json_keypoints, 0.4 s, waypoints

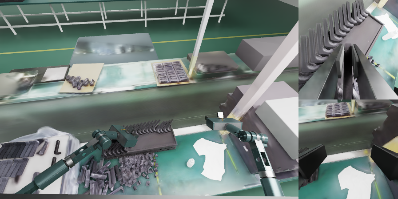R 606 -400 269, 76 2 -65, 1 -100 -1, 80. L 522 84 188, 37 -54 -75, -69 -70 17, 12. Base. Camera 109 2 1003, 66 0 -75, 1 -100 1
{"right": {"points": [514.7, -402.6, 347.0, 605.1, -350.4, 269.7, 606.5, -450.2, 268.3]}, "left": {"points": [477.6, 148.9, 278.3, 510.3, 72.2, 190.5, 532.7, 94.8, 185.0]}, "base": [0.0, 0.0, 0.000]}

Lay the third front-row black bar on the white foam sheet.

{"right": {"points": [514.6, -402.7, 347.1, 605.1, -350.6, 269.7, 606.3, -450.5, 268.4]}, "left": {"points": [475.9, 148.7, 324.8, 511.7, 75.6, 236.0, 527.1, 91.2, 232.1]}, "base": [-0.2, 0.1, 0.000]}
